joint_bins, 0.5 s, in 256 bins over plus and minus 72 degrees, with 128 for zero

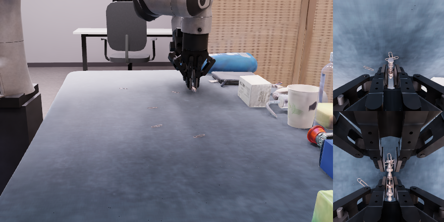R joints 28 69 33 -59 -32 123 -82, 529 335 29, -1 9 -100, 100 9 0, 11. L joints 28 33 -3 -116 -41 127 -83, 524 379 41, 6 -59 -81, 100 9 0, 17. Camera 388 -736 258, 5 96 -29, 100 -5 2

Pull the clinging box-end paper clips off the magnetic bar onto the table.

127 127 128 127 128 128 128 0 128 130 128 129 127 129 129 50
